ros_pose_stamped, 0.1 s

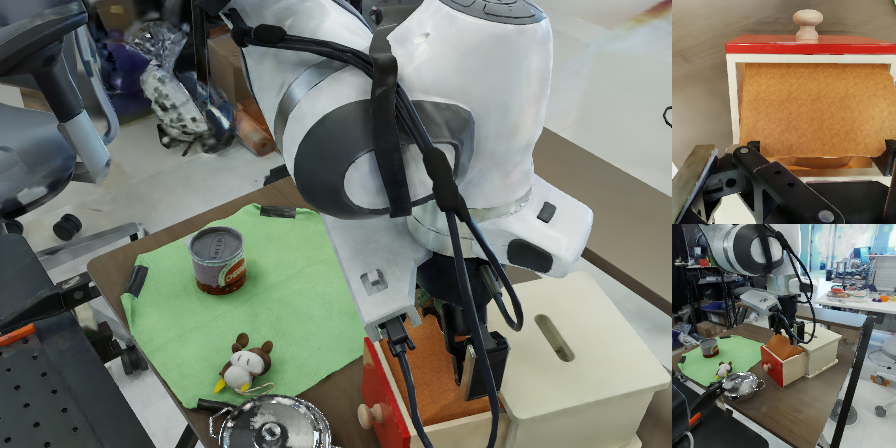R 588 -142 102, 2 -1 -100, 32 95 0, 77. Camera 271 -428 614, 43 63 -64, 83 -56 0
pose: {position: {x: 0.5885, y: -0.1423, z: 0.1022}, orientation: {x: 0.164, y: 0.986, z: -0.002, w: 0.011}}
gripper: {position: 0.0772}

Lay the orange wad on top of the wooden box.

pose: {position: {x: 0.5884, y: -0.1425, z: 0.1021}, orientation: {x: 0.164, y: 0.986, z: -0.002, w: 0.010}}
gripper: {position: 0.0726}
